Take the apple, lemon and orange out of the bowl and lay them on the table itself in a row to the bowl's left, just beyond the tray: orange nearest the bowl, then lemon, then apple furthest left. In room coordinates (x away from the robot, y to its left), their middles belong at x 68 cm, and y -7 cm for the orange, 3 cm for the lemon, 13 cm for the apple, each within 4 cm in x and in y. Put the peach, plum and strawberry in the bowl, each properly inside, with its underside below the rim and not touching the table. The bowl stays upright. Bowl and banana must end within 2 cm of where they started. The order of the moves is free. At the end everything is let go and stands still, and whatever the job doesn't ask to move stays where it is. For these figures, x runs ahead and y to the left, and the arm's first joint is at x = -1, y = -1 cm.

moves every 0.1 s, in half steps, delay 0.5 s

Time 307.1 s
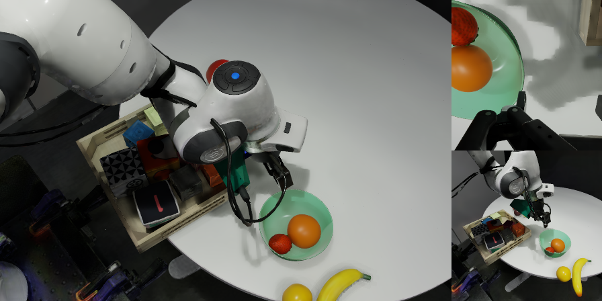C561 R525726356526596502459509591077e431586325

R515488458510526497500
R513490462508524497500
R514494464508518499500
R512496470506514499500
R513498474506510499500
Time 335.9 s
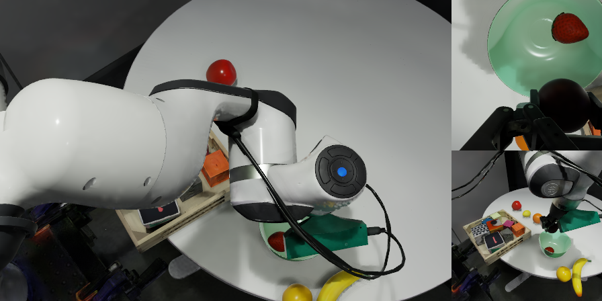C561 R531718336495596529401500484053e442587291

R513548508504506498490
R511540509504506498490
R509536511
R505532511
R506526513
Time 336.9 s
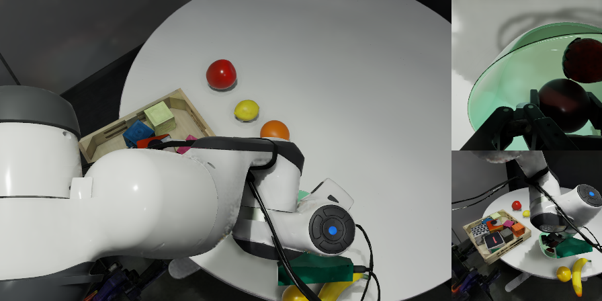C561 R533740336496593536400498494053e453600287

R503516506
R502512504
R504506501
R504504499
R504502499
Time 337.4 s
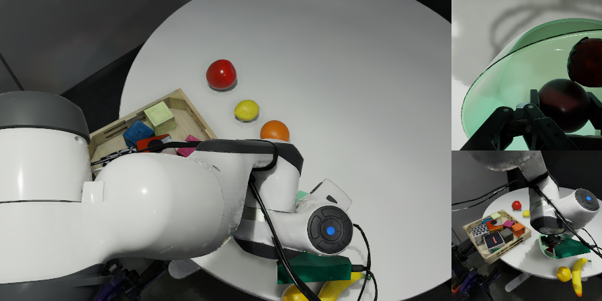C561 R533743338496593537400498494053e454602288

R502502498500500498514
R500502498500500498510
R499502496500500500510
R498502496
R498502496
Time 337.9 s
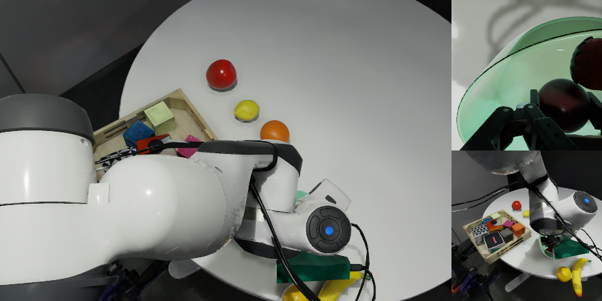C561 R533744338497593537400499494053e455603288

hold
hold
hold
hold
hold
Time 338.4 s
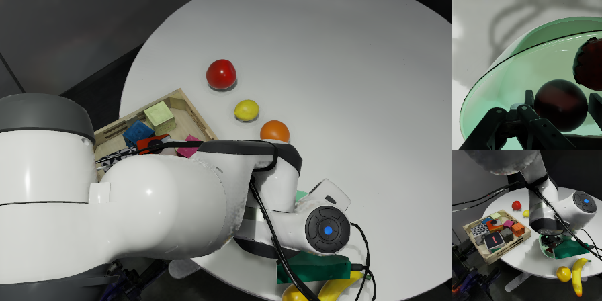C561 R534744338498593537400500494063e455603288

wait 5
R498480498
R498460498
R499432492496488499500
R496408486492474497500
R494396472487464496520
R495396458483456494520
R494410438481454494517
R494424422481454494506
R496446406481454494500
R497464396483454494500
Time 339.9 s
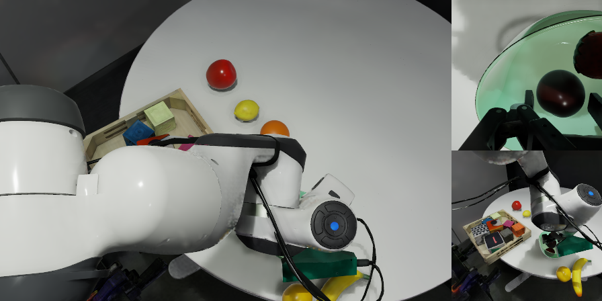C561 R534738338497593536401501488065e453600288

R498482391483454494500
R498492391483454494500
R501500393481454494500
R501502399483456496500
R501500425486468498500
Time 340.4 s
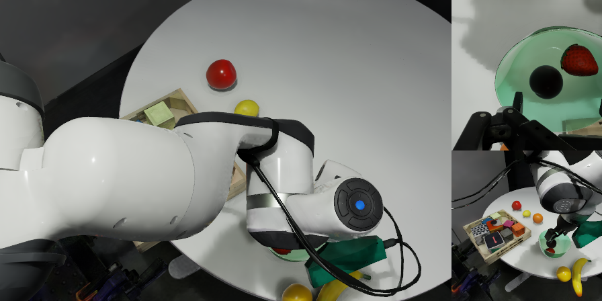C561 R535723328493596526408504461083e446591288

R500502434488472498500
R500504439490474497500
R501504445490476497500
R499508448492482499500
R500510454492486499500
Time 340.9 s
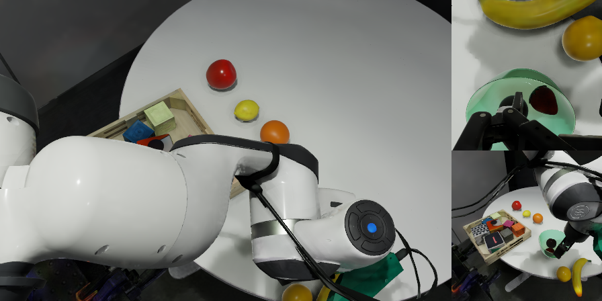C561 R535724309491598515423503436083e445590285

R499512460494490499500
R499514464494492499500
R500512472496494499500
R501514476496494499500
R501518478
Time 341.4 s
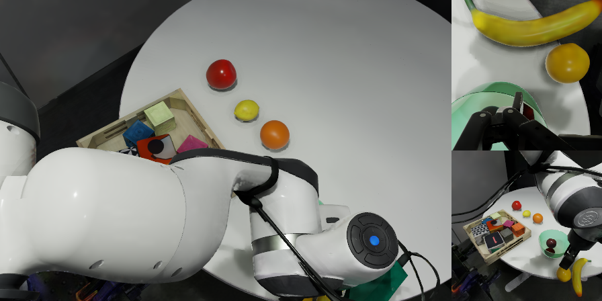C561 R535724302491599510431502428083e444590283

R503520479
R503520479
R506514481
R508510483
R508506485
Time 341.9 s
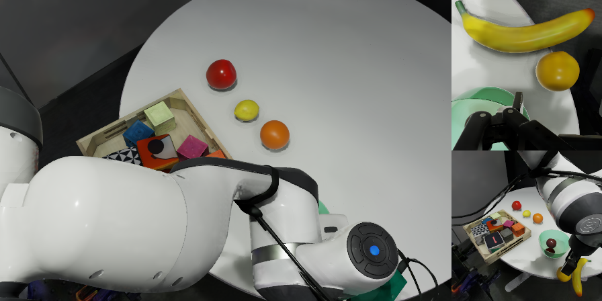C561 R535726298491599509434500425083e445591282

R508506487
R508504487
R508504487
R507504489
R503504496
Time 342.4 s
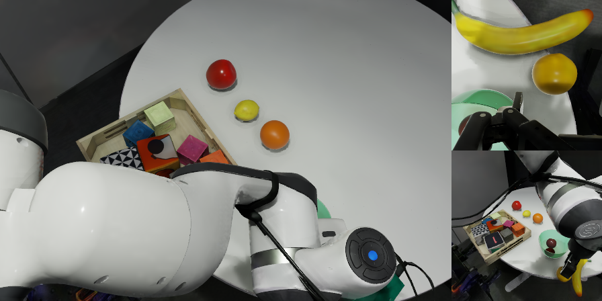C561 R534728298490599509434500425083e446592282

hold
R501500506
R501498506
hold
hold
hold
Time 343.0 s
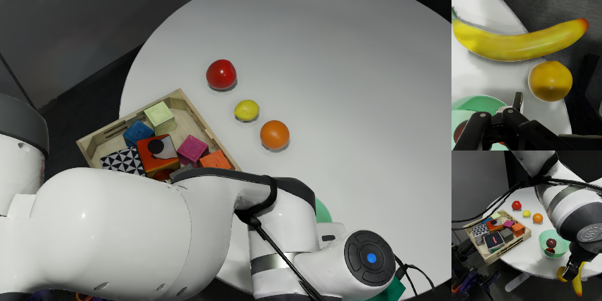C561 R535729295492599507436500424083e446592281

hold
hold
R502520500
R504538501
R504560503500502502500
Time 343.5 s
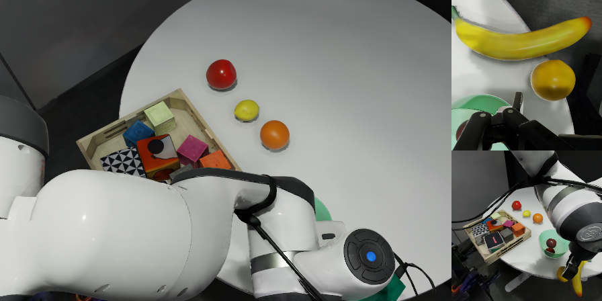C561 R535729296492599507435500424083e446593281

R504574503
R504576503
R504570501
R502558500
R502548498
R504530498
R505518495
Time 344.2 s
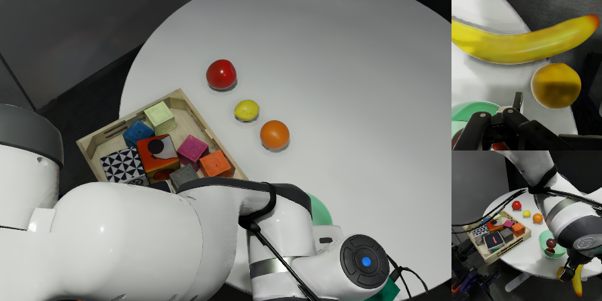C561 R535737297491599508434500425083e449596280

R505508495
R505504495
R503504496
R503504496
R501504496496500501486
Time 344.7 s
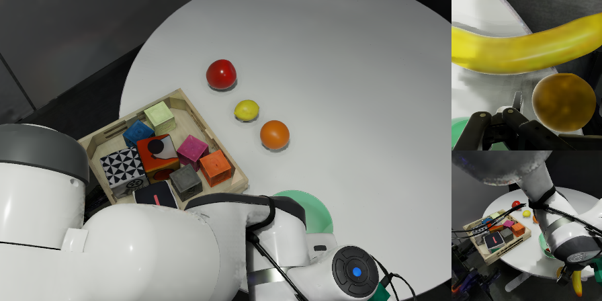C561 R534745298491599509434501425083e453601279

R502502498498500500486
R500502498500500500490
hold
hold
hold
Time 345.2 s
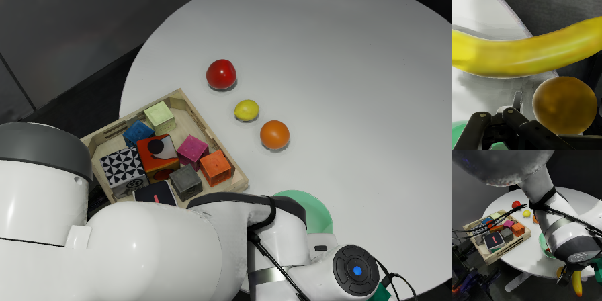C561 R535745297491599508434500425079e453602280

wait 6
R500498502500500500460
R500498502500500500460
R500498502500500500460
R498500502500500500460
R498500502500500500460
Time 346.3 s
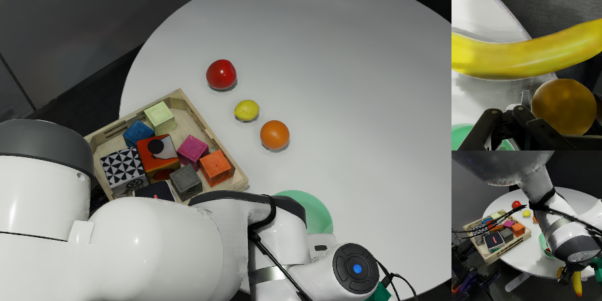C561 R535746297491599507434499425069e453602280

R498500502500500500460
hold
hold
hold
hold
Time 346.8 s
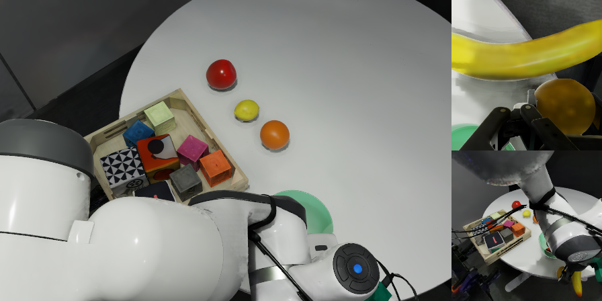C561 R535746297491599507434499425057e453602280

R498482502
R498462502
R499436504
R497412504
R490402503
R484400502
R478410503
R474420501
R474432501
R474440501
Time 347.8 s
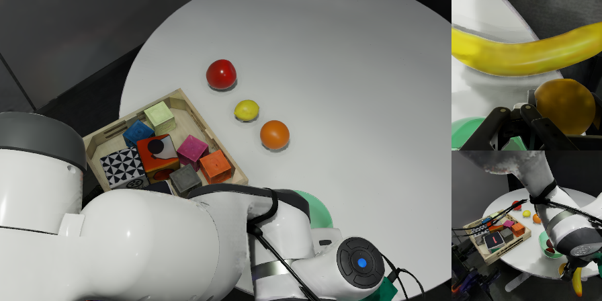C561 R537738298493599507434501425057e451599281

R476456499
R475470497
R477480495
R477484493
R479486493
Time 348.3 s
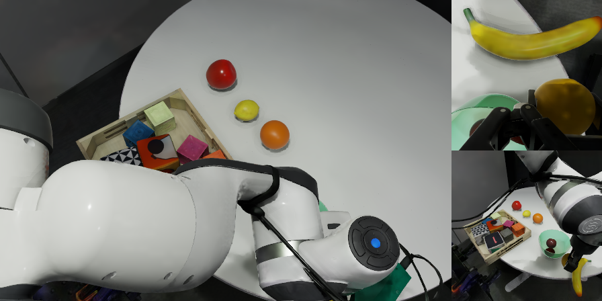C561 R538726300493600507434501425057e446592283

R479484493
R483484494
R488488498
R494492499
hold
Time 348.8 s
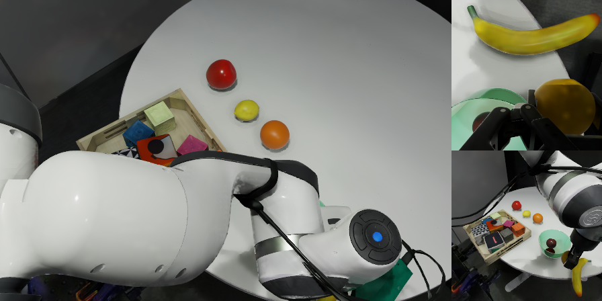C561 R537724300492599507434500425057e444590283

hold
R502504500
R502504500
R504504499
R504502499
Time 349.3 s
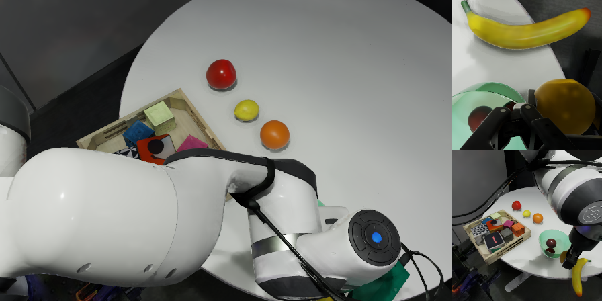C561 R535722299491599507434499425057e443589283

R504502499
R504502501
R504502501
R504502501
R504502501
R504502501
R504502501
R504502501
R504502501
R504502501
R508492517498496496490
R512482533495494493490
R517470556492488487490
R519458568488486481490
R518456576483484480490
R514456577479484478490
R510476575479486476490
R509496571479486476490
R505530554479486476490
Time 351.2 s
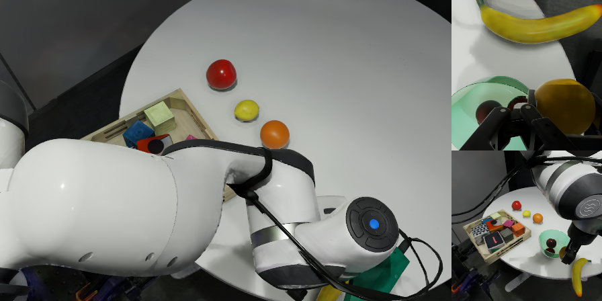C561 R537720307494600507438502422057e443588285

R505554538479488476490
R503576520483490480490
R503584510488492483490
R504564499490496487490
R505554495493498491490
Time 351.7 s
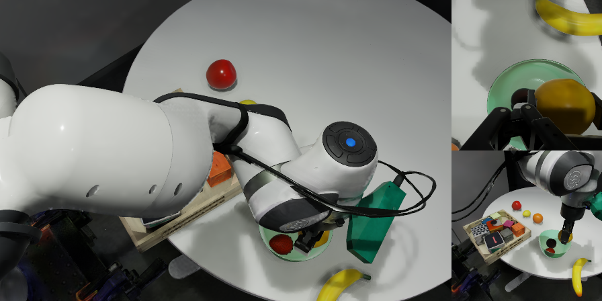C561 R540716323505600499446502416057e442587292

R505544493495500493490
R507538495495500493490
R508534497495500495490
R508530497495500495490
R512526498495502495490
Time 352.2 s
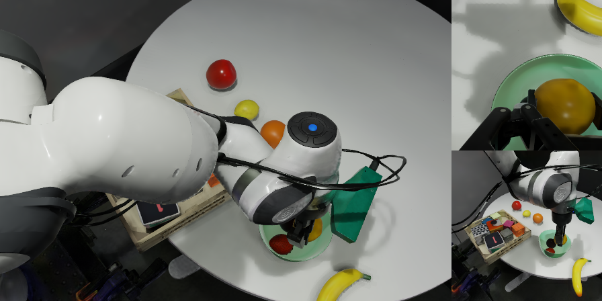C561 R540729328514599492452500412057e446592298

R514522498495502493490
R514516498495502493490
R512516498497500492490
R512516498497500494490
R512518497497500494490
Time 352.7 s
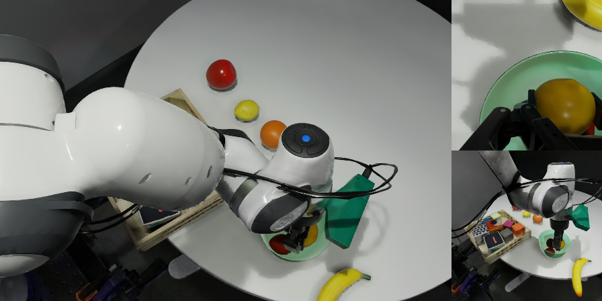C561 R539735327514599492453500412057e449595299

R512514497495500495490
R512512497495500495490
R510506497495500495490
R510504499495500495490
R510502499495500495514
